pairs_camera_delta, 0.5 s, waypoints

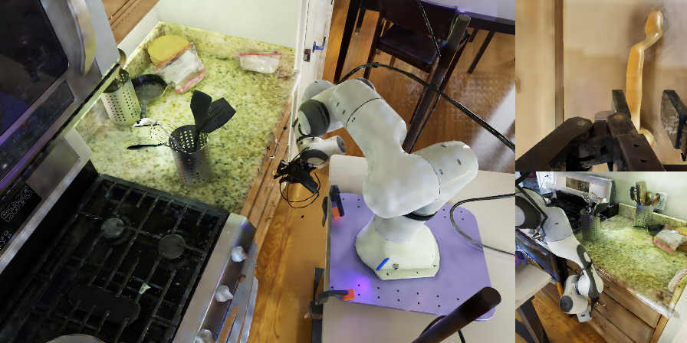R 91 30 1670, -64 38 67, -73 -57 -37, 28. Camera 1079, 0 -60 -80

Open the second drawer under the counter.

position x=-10 y=+7 z=+24 rotation rx=-0.3 ry=+2.3 rz=-0.4 grip=-1
